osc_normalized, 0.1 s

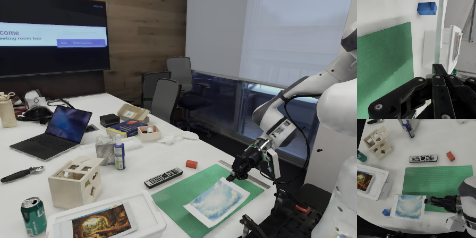R 393 -79 146, 8 90 -43, 6 43 90, 1. Camera -35 570 662, 71 -62 -34, -65 -76 2

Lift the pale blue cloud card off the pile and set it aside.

[-0.010, -0.021, -0.072, 0.003, -0.005, -0.005, 0.99]
